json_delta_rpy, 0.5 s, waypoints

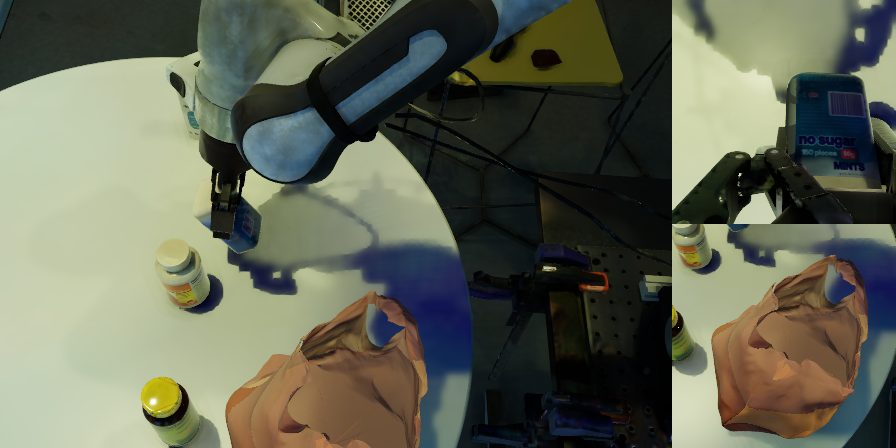R 648 -85 80, 18 11 -98, -5 99 10, 58. Camera 473 395 815, 4 -54 -84, -100 -7 0

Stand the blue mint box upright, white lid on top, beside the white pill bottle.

{"arm": {"position": {"x": 39.4, "y": -14.8, "z": -0.5}, "rotation": {"roll": -1.0, "pitch": -18.8, "yaw": 6.5}, "grip": 0.21}}
